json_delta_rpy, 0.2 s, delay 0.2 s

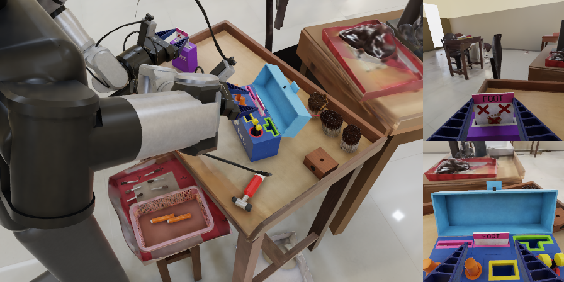R 504 -47 128, 88 -33 -34, -35 -94 0, 64. L 517 297 141, 98 17 4, 17 -99 -2, 55. Camera -23 -537 853, 39 48 -79, 78 -63 0

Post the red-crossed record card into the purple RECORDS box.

{"right": {"grip": 0.62}, "left": {"position": {"x": 0.3, "y": 0.4, "z": -2.0}, "rotation": {"roll": 0.2, "pitch": 0.2, "yaw": 0.0}, "grip": 0.66}}
